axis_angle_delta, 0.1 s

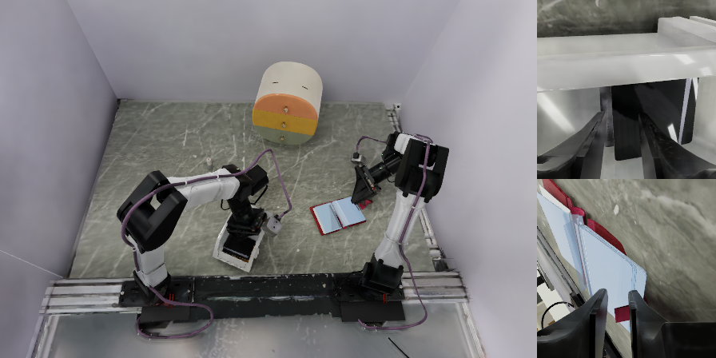R 291 -312 20, -25 76 -61, 18 -58 -80, 18. L 161 64 31, -37 -27 -89, -89 38 25, 23. Camera -175 35 938, 51 -5 -86, -3 -100 4

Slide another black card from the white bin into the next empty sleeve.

right position: 0.0 0.0 0.0; gripper: 1.9
left position: -0.2 -0.1 0.2; rotation: -0.79 -0.22 0.58 0.7; gripper: 3.1
